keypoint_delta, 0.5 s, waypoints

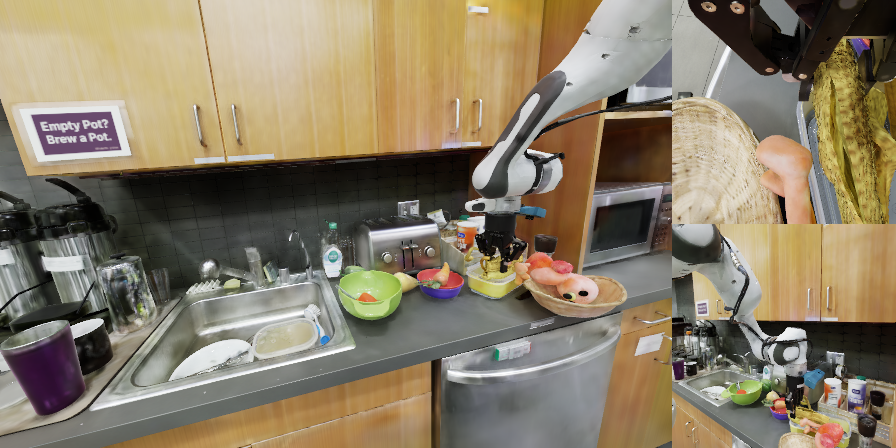R 459 305 642, -1 100 -2, -35 2 94, 34. Camera 409, -2 21 98, 100 8 0

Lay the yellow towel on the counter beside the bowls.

R500408501489502538513499475
